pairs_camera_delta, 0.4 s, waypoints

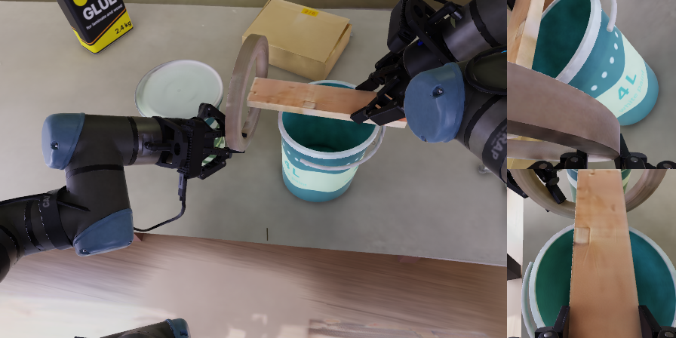R 185 -114 607, -51 29 81, 27 -84 48, 60. L -30 -51 669, 76 -3 65, -13 97 19, 25. Camera 743, -4 -51 -86

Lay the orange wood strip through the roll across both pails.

R: position x=-96 y=-14 z=+27 rotation rx=-0.1 ry=+0.0 rz=+0.0 grip=-40 | L: position x=+8 y=+7 z=+34 rotation rx=-1.1 ry=+0.7 rz=-1.0 grip=-25
